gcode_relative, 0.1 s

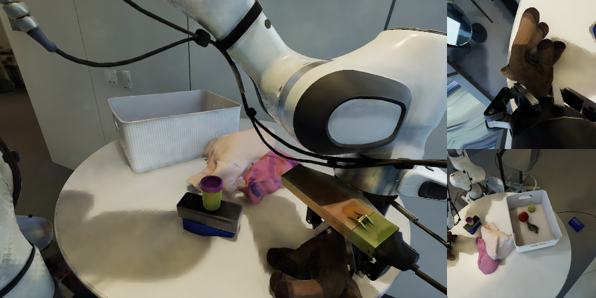R 252 -448 17, 0 0 -100, 66 75 0, 65. Camera -61 -360 353, 83 33 -44, 38 -92 3

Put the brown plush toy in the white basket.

G91 G1 X2.7 Y3.9 Z19.7 A0.0 B0.0 C0.0 S24.8
